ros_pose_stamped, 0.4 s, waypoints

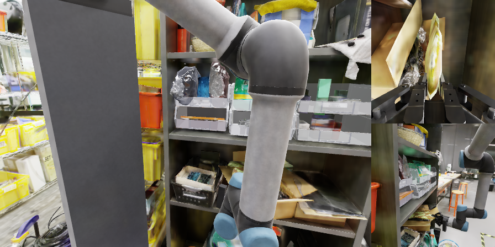R 563 -57 -569, 95 29 -11, 11 0 99, 16. Camera -94 -382 -96, 65 72 -26, 74 -67 0
pose: {position: {x: 0.5628, y: -0.0569, z: -0.5686}, orientation: {x: 0.452, y: 0.592, z: 0.542, w: 0.389}}
gripper: {position: 0.0163}

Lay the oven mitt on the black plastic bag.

pose: {position: {x: 0.6172, y: -0.0807, z: -0.5979}, orientation: {x: 0.472, y: 0.612, z: 0.461, w: 0.437}}
gripper: {position: 0.0004}
